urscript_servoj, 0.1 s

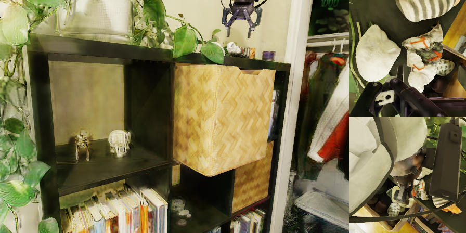R joints 16 8 -20 -74 -1 91 -118, 622 -41 78, 15 -7 -99, -91 -41 -10, 76. Camera 81 686 -79, 77 -61 -19, -61 -79 3
servoj([0.2778, 0.1355, -0.3476, -1.2891, -0.0210, 1.5839, -2.0592])
rq_move(35)

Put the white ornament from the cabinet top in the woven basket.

servoj([0.2690, 0.1657, -0.3508, -1.2515, -0.0086, 1.5694, -2.0729])
